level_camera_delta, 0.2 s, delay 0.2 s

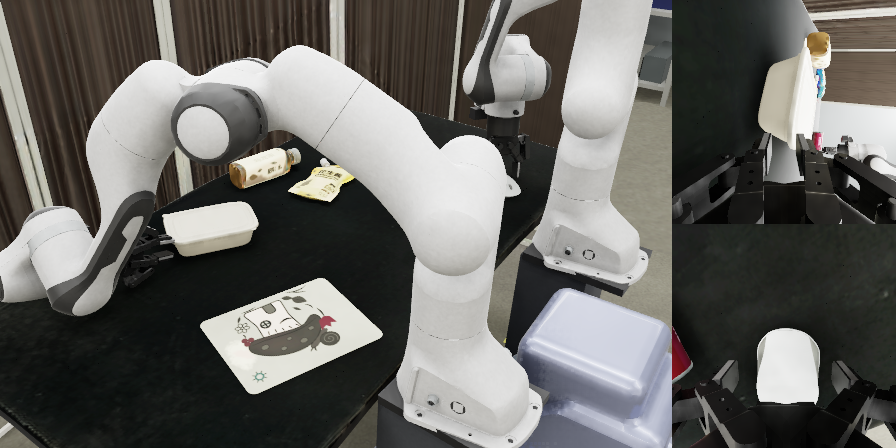R 387 754 1430, 1 99 -14, 94 3 33, 85. L -340 731 1093, 61 30 73, 17 -95 25, 24. Camera 781, 0 53 85, 100 0 0

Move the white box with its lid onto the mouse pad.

R501505503500499498475 L507502514501500502501
